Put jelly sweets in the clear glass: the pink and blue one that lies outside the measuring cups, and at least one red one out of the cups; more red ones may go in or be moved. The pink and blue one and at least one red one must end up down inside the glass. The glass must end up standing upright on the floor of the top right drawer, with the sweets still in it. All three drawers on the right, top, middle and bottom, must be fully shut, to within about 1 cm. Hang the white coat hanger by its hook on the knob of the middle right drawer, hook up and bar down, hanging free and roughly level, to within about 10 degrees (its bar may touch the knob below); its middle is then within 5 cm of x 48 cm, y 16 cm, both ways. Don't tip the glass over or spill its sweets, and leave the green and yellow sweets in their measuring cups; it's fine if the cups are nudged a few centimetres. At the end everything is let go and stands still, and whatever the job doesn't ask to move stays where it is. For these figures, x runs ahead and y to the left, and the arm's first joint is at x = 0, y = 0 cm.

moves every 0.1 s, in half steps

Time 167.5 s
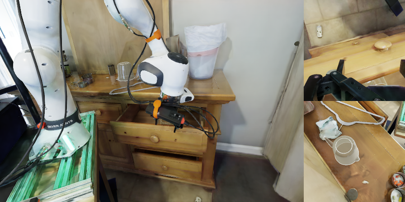C526 R503607388485596522412477542088e445449386

R495488491516504496500e492492483
R498488502512500497500
R499488506507500495500
R499488508507500495500
R501488506507500495500
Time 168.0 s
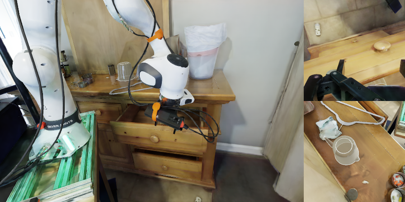C526 R502607387485596525413475542088e445449385

R501488506507500495500
R498490504506500497500
R498492502
R498496500
hold
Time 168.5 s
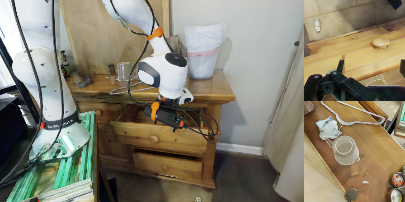C526 R502605388487595528412476542088e444448384

hold
hold
R502532502500502498460
R502562502502502498460
R502574500500502498460
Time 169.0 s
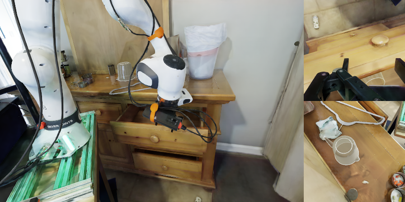C526 R501607389488594532413475542070e445449384

R505598495499510494460
R516612498503518490460
R520610500503520488460
R523606507502518486460
R528602515500518486463
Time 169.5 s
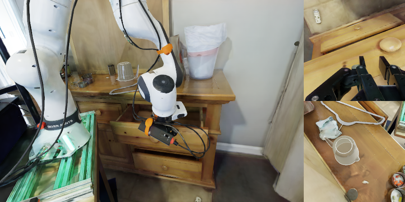C526 R501621392499592539416478550024e456457385

R530586531498512486472
R529574541494508487481
R528562549495504489490
R527554553495502491500
R528548561497500492500
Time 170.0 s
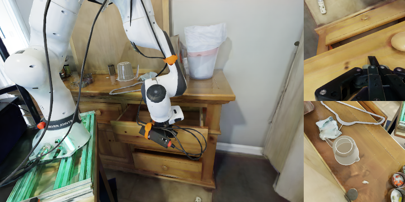C526 R505629400510591541418484555000e462464387

R530544579501498494500
R531542593503498496500
R531542603506498497500
R531542607508498499500
R529542609510498499500
